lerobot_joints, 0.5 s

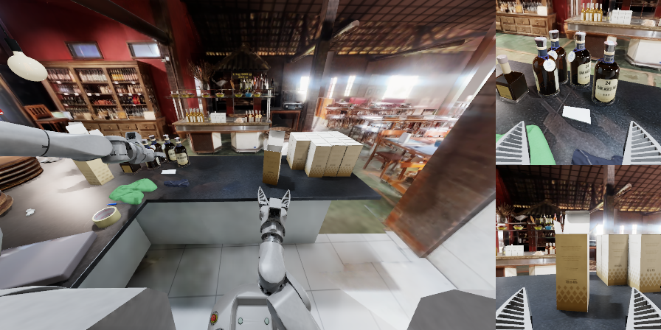R joints -97 -1 -33 -117 -13 -3 -40, 388 -89 171, 98 -18 0, -18 -98 0, 119. L joints -67 70 166 -94 -120 -4 25, 582 575 250, 81 30 -50, 35 -94 0, 119. Base. Camera -113 25 599, 87 1 -50, 1 -100 -1
{"right_j1.pos": -97.0, "right_j2.pos": -1.4, "right_j3.pos": -32.7, "right_j4.pos": -116.9, "right_j5.pos": -13.0, "right_j6.pos": -2.6, "right_j7.pos": -39.7, "right_grip.pos": 99, "left_j1.pos": -67.2, "left_j2.pos": 69.6, "left_j3.pos": 166.0, "left_j4.pos": -93.7, "left_j5.pos": -119.6, "left_j6.pos": -4.0, "left_j7.pos": 25.4, "left_grip.pos": 99, "forward.pos": 0.0, "left.pos": 0.0, "turn_left.pos": 0.0}

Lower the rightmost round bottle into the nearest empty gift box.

{"right_j1.pos": -97.0, "right_j2.pos": -1.4, "right_j3.pos": -32.7, "right_j4.pos": -116.9, "right_j5.pos": -13.0, "right_j6.pos": -2.6, "right_j7.pos": -39.7, "right_grip.pos": 99, "left_j1.pos": -67.2, "left_j2.pos": 69.6, "left_j3.pos": 166.0, "left_j4.pos": -93.7, "left_j5.pos": -119.6, "left_j6.pos": -4.0, "left_j7.pos": 25.4, "left_grip.pos": 99, "forward.pos": 24.1, "left.pos": 1.9, "turn_left.pos": -0.6}
